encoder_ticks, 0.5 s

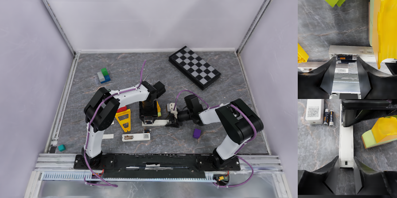R joints 27 97 27 20 -54 -43, 213 -59 24, -2 90 -45, 100 2 0, 29. L joints -46 117 82 -57 0 -49, 220 39 34, -3 2 -100, 5 -100 -2, 43. Camera -161 7 953, 49 3 -87, 1 -100 -3
2353,3148,2359,2276,1436,1564,29,1526,3378,2985,1394,2045,1494,43

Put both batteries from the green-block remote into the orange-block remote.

2355,3146,2359,2265,1435,1565,18,1528,3380,2989,1384,2037,1496,59
